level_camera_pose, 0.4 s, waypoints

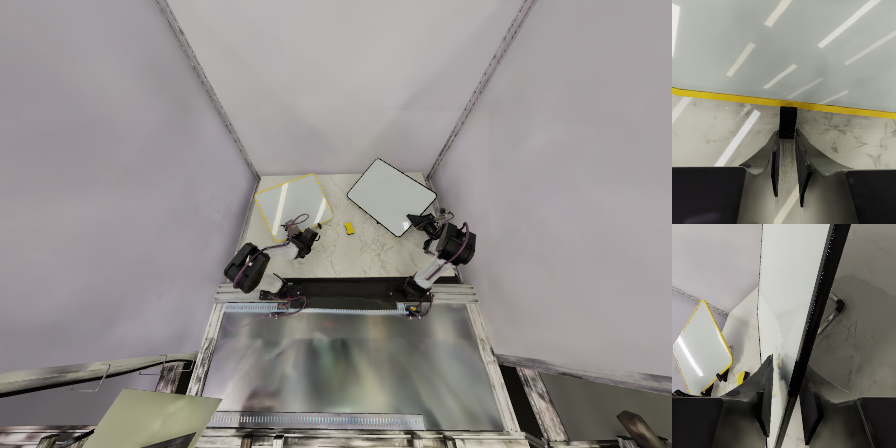R 374 843 529, -38 3 92, 59 77 22, 20. L -232 926 437, -46 58 67, 81 -5 59, 13. Camera 949, -2 86 50, 100 2 0
R593711382462503592559577522020 L442731359454558567581495559013

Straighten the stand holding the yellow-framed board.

R595713382467506594563576517011 L441730360453555569580494559000
